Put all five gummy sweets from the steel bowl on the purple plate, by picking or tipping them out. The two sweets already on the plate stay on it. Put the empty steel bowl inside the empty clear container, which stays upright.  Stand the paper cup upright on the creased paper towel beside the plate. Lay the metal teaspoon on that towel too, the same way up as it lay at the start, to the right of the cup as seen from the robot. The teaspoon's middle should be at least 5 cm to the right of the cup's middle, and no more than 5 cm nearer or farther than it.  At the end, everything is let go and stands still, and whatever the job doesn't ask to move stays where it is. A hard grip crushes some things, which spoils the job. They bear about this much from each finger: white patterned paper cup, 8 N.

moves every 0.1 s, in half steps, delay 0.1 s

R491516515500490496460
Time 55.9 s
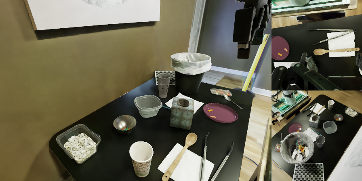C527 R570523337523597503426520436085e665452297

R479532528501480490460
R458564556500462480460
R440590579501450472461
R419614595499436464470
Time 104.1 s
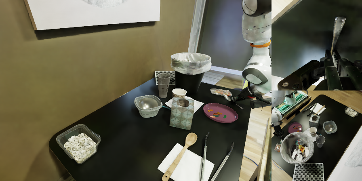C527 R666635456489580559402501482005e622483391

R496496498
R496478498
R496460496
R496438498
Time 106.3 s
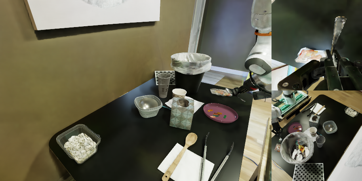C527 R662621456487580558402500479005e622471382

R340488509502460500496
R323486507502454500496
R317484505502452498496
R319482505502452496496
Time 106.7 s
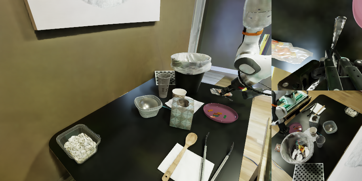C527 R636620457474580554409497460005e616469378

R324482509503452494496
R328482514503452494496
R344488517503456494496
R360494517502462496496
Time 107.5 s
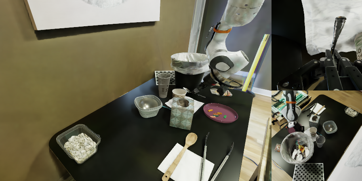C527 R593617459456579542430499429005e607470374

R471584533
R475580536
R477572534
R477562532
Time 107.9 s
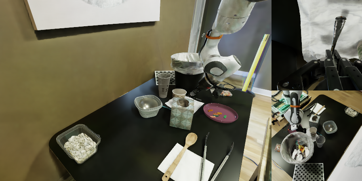C527 R590625462457581540432500427005e602477377

R481550526
R486540523
R490530517504504504496
R493522515504504504496
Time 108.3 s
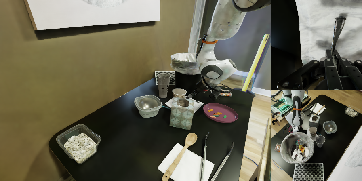C527 R589630463457581540432500427005e599481379

R493518513504504504496
R495516514
R493516513
R495516512
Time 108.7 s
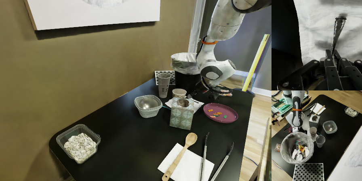C527 R588630464457580541430499428005e599482379

R497514508
R501508506
R502502504
R502496502
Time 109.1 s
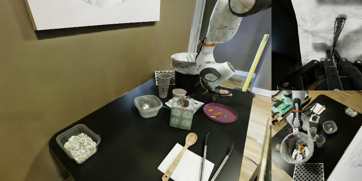C527 R588633465457580542430500428005e598484380

R500494500
R500494498
R498494496
R498494496
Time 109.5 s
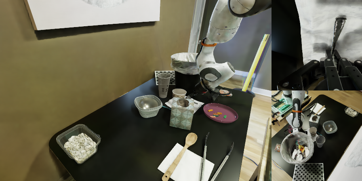C527 R588633465456580542431500428005e599484381

R498494496
R498494496
R500494496
R500494496
R500496496
R500498496
R503498494
R502500496
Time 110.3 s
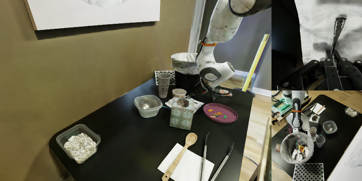C527 R588632465456579542430500428005e599484381

hold
hold
hold
hold
R500500500500500500514
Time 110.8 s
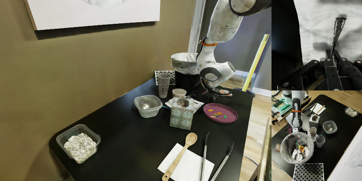C527 R588632465456580542430500428005e599484381

R500500500498500500513
R500500500498500500512
hold
hold
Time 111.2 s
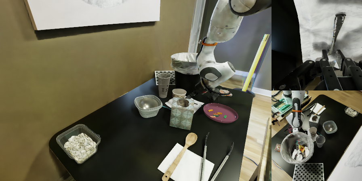C527 R588632465456579542430500428018e599484381

hold
hold
hold
hold
hold
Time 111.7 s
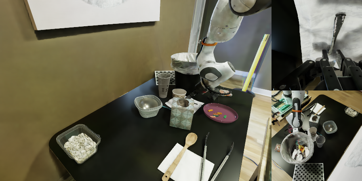C527 R588632465456580542431500428018e599484381

hold
R507484495
R511466491
R520442482
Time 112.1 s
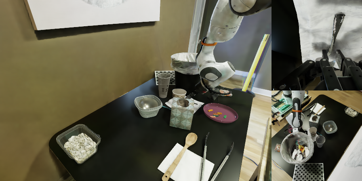C527 R588631464456580541431499428018e600482380

R527424474
R540398462
R549378450
R554368443
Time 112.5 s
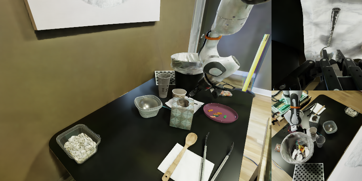C527 R593621462457581541431500428018e605473375

R552364437
R542378438
R534394441
R523420452500500502540
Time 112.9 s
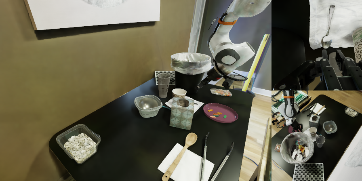C527 R601603456457580542430500428018e616460366

R516444461500500502540
R507468473500500502540
R502486480500500502540
R499498486498500500540
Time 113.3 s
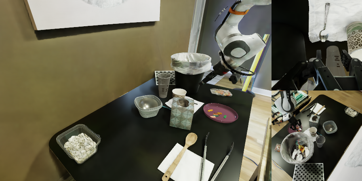C527 R602595452456580542431500428046e622454359

R499502492498500500539
R499502494498500498530
R498502496500500500521
R498502496500500500513
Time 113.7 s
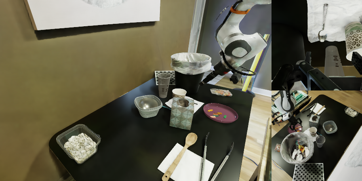C527 R603596451456580542431500428081e623453358

hold
hold
hold
hold
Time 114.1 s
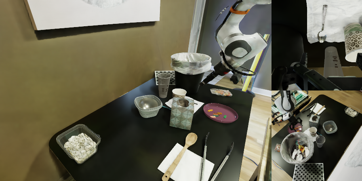C527 R602596451457580541431500428085e622453358

hold
hold
hold
hold
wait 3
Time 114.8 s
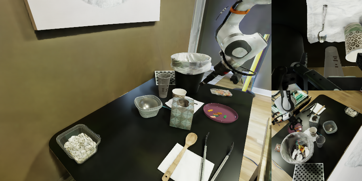C527 R603596451457580542431500428085e622453358

hold
hold
hold
hold
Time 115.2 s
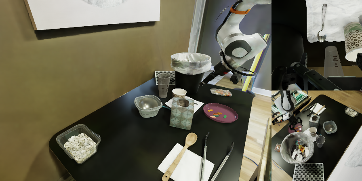C527 R602596451456580542430499428085e622453358

hold
hold
hold
hold
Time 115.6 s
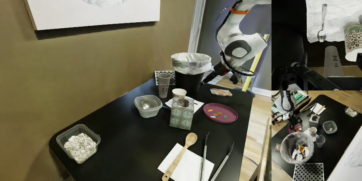C527 R602596451456580542430499428085e622453358

done
